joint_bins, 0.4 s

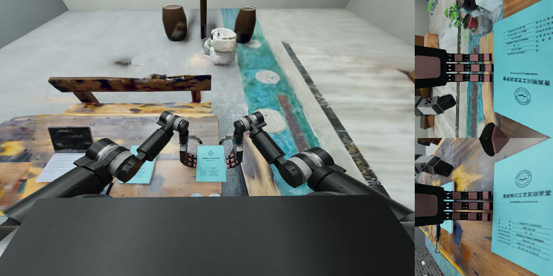R joints 148 -103 -112 -29 2 92 112, 562 -96 139, 75 25 -61, -66 20 -72, 117, tips -37 85 167, 67 207 224, 65 236 200, 63 255 168. L joints 26 108 118 17 -10 -86 63, 566 50 143, 78 -29 -56, 62 20 76, 117, tips -32 -92 165, 56 -217 210, 51 -241 184, 50 -261 152. Torso joints 16. Base. Camera 112 2 962, 55 0 -84, -1 -100 0

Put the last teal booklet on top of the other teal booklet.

128 128 128 128 128 128 128 254 128 128 128 128 128 128 128 128 128 128 128 128 129 127 128 129 128 129 129 245 128 128 128 128 128 128 128 128 128 128 128 128 128 128 128 128
